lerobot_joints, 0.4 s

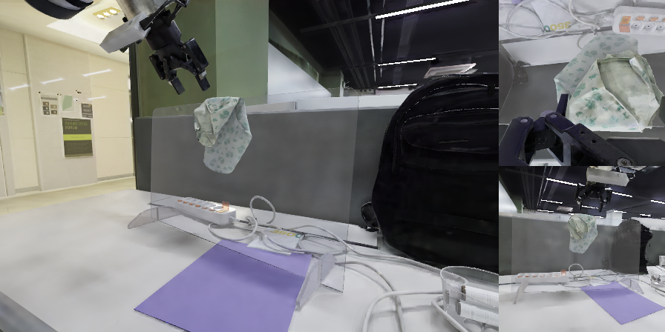R joints -18 -21 25 -144 -9 161 27, 562 54 407, 60 -13 -79, 21 98 0, 88. Camera 86 -335 303, 89 45 -12, 45 -89 1
{"j1.pos": -18.5, "j2.pos": -21.4, "j3.pos": 25.4, "j4.pos": -144.1, "j5.pos": -8.9, "j6.pos": 160.8, "j7.pos": 27.3, "grip.pos": 100}

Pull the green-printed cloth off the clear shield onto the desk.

{"j1.pos": -22.7, "j2.pos": -15.4, "j3.pos": 27.6, "j4.pos": -142.5, "j5.pos": -13.3, "j6.pos": 165.6, "j7.pos": 29.2, "grip.pos": 86}
